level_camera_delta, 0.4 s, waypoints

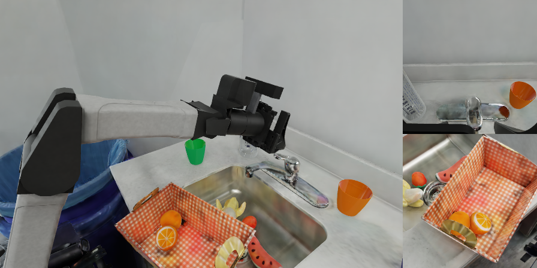R 174 315 509, 79 35 50, 53 1 -85, 66. Camera 515, -2 49 87, 100 4 0

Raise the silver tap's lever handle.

R524561510491498513489
